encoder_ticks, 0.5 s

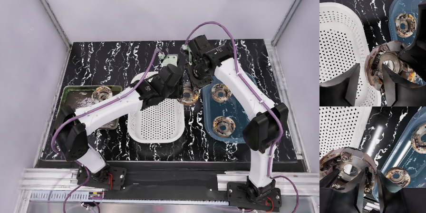R joints 35 115 116 -68 -2 6, 354 -43 200, 31 25 -92, 50 -86 -7, 21. L joints -45 89 73 -25 -20 -36, 333 29 205, 74 -26 -62, -12 -96 26, 40. Camera -161 -2 973, 47 10 -88, 13 -99 -4
2447,3355,3368,1279,2027,2117,21,1536,3065,2875,1767,1825,1638,40

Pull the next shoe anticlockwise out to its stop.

2447,3355,3368,1279,2026,2117,0,1536,3073,2874,1777,1824,1653,41
